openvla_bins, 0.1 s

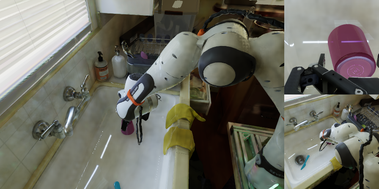R -88 166 997, -19 71 68, -22 64 -73, 89. Camera 828, 0 -75 -66

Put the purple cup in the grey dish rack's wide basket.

128 128 128 128 128 128 254
